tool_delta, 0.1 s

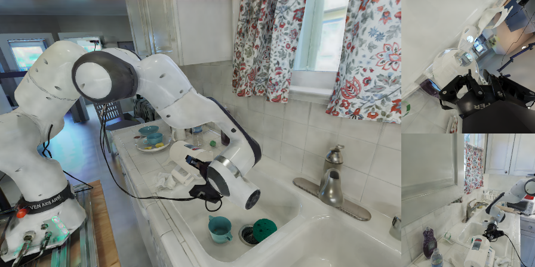R -73 425 734, -55 5 83, -64 -67 -39, 41. Camera 532, -3 39 92, 100 8 0

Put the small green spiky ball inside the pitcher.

R482494459505502498521
